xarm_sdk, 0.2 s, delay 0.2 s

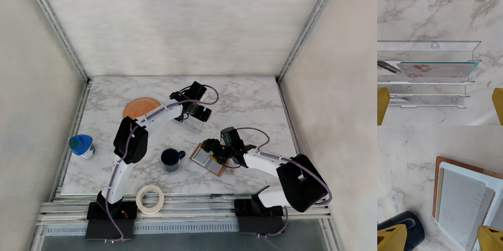R 245 -99 54, 33 59 -74, -33 -66 -67, 63. L 434 -57 119, 45 -28 -85, -53 -85 1, 93. Camera -160 16 970, 51 -3 -86, -2 -100 2
right.set_servo_cartesian([245.5, -99.3, 54.1, -137.8, -1.3, -28.0])
right.set_gripper_position(574)
left.set_servo_cartesian([434.1, -57.0, 118.7, 179.6, -31.9, -31.6])
left.set_gripper_position(847)

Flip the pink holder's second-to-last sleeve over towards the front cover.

right.set_servo_cartesian([242.8, -94.0, 44.6, -138.2, -0.1, -27.8])
right.set_gripper_position(585)
left.set_gripper_position(848)
